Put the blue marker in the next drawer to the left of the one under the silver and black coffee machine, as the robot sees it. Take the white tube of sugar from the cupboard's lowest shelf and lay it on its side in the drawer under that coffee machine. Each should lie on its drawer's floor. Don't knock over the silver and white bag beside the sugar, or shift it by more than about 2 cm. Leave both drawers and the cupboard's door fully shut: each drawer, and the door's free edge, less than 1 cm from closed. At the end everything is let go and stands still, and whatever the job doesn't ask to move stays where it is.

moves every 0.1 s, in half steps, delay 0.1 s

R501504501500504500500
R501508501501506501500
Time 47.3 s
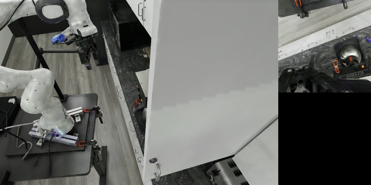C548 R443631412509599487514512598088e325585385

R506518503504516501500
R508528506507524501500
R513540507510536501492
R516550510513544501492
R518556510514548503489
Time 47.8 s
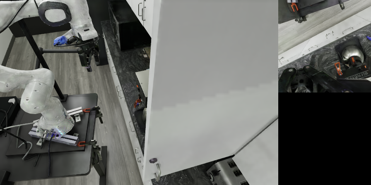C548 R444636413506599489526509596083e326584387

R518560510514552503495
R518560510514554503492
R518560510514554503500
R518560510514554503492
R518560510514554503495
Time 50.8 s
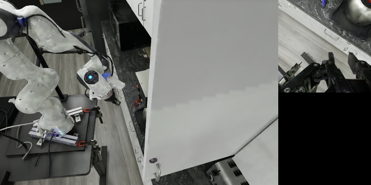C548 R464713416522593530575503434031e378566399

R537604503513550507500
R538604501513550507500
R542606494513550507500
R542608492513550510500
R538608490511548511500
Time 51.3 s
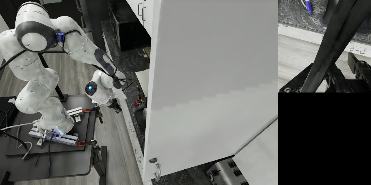C548 R468729417531590530549512414030e409571393

R533606501516546513500
R527602510517544514500
R521600516521542516500
R517600517523540517500
R516600518525542520500
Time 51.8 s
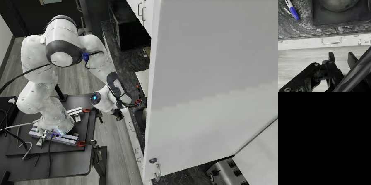C548 R471746417531590532521526406030e430583390

R516600516528544520500e585588475
R516600516530546521500e581592470
R513600516530544521500
R511600517530544521500
R514602517530544521500
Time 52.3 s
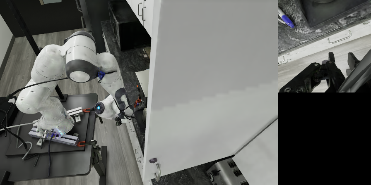C548 R471763421530587539492543410030e444598385

R513602518531544520500
R513600521531542520500
R511600523532542521500
R513598524532542521500
R514598525532542521500e528624443
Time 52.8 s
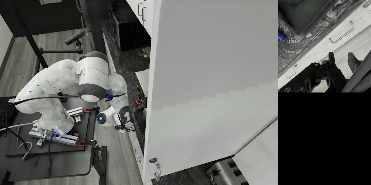C548 R471780424530584546464555425030e454617376

R514598525532544518500e521624448
R513598527532544518500
R511596528531542520500
R513572521523530514500
R514564517521528513500
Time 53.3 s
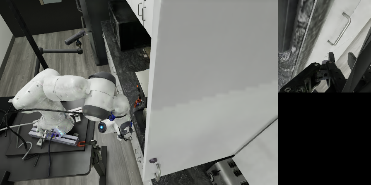C548 R471797428532578553440560448030e457636368

R516554516520526511500
R517550514520524509500
R514540511516518507500
R513534510514516506500
R513528510513514504500
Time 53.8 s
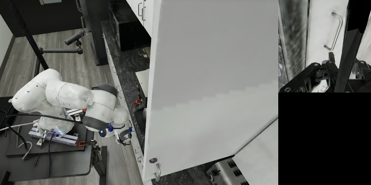C548 R471807430535575556429560463030e457649363

R513524510511514503500e497532500
R511522509510512504500e499528504
R508520509508510503500
R508522506508510503500
R507522504508510503500
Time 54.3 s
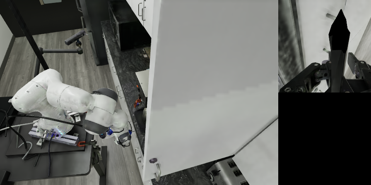C548 R472811431537573557425560472030e456655362

R507518501507506501500
R506512500504504501500e501510510
R507508499e503504508
R507504496
R506502497
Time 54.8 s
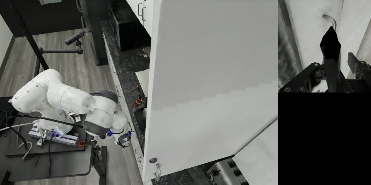C548 R472813432538573558423559476030e456657362

R506502497
R504502499
hold
hold
hold
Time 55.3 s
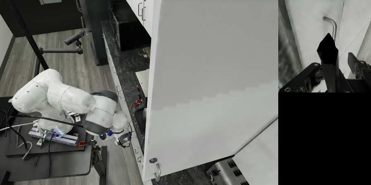C548 R473813431538572558423559476030e456657363

hold
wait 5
R504504504
R507510510
R514522525
R518536538
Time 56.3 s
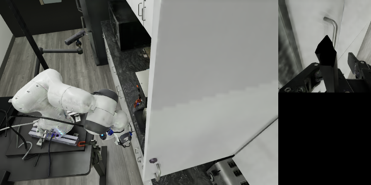C548 R474814432538572558423560476030e456658364

R520544548e508540562
R520550551e507544569
R518550544
R517548534
R516546521
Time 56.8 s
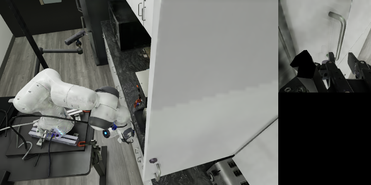C548 R477818439537571560424560475030e458662372

R514544514e498532549
R510540507496506501500e499526547
R507534507
R504524507
R504518504
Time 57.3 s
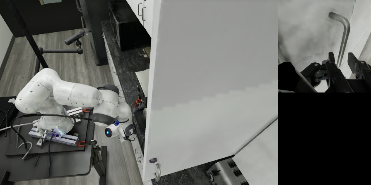C548 R479823443537571559424560475030e458666379

R501516499
R500514494
R499514493499504501470
R499514496499504501470
R499512499499504501473
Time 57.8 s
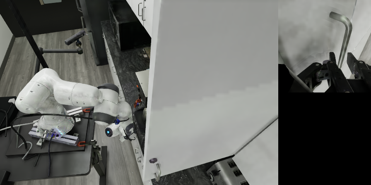C548 R480824443537572559424560475022e458666381

R499508499499502501483
R493508499499500501491
R493508499499500501491
R493508499499500501491
R493508499
R493508499
R493508499
R493508499
R483508494
R472508491499500504491
R443508483499498507491e501492510
R415506474500498511491e504486507
R390506466499496516491
